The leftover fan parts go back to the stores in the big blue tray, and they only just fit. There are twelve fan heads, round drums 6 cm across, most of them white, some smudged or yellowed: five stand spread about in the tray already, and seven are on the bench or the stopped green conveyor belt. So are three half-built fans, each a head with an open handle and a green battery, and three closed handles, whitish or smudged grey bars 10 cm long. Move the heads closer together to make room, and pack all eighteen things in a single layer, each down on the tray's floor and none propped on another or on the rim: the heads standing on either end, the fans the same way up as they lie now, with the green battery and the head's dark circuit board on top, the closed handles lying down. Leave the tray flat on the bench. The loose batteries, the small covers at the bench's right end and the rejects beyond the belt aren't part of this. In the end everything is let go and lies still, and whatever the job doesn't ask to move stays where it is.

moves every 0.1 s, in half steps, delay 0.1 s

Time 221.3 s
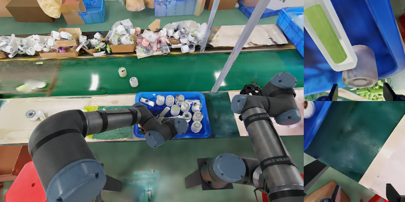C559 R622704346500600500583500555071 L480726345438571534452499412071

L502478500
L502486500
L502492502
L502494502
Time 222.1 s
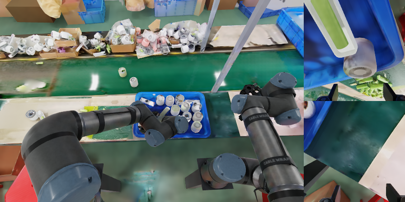C559 R622704346500600500583500555071 L480723345438571534452500412071

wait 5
L498502504
L489502513498496498500
L476504531496490498500
L459508550492482496500
L438510570488474491500
L419512589485468489500
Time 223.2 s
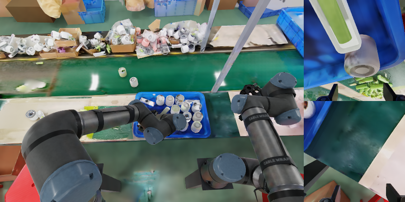C559 R622704346500600500583500555071 L476724349437572530456498410071

L395514606483460485500
L373516619481454481500
L348516629481450479500
L324518636481446475500
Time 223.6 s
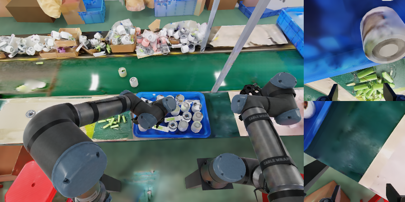C559 R622704346500600500583500555071 L463725362438578514471494404071

L300516636482442471500
L276516635484440467500
L320512601490452473500
L302510594492452471500
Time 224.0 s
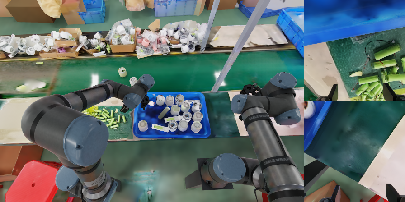C559 R622704346500600500583500555071 L440727378447585494493488401071

L282508587496450470500
L247508583498446466500
L292506564500456472500
L268504552504454470500
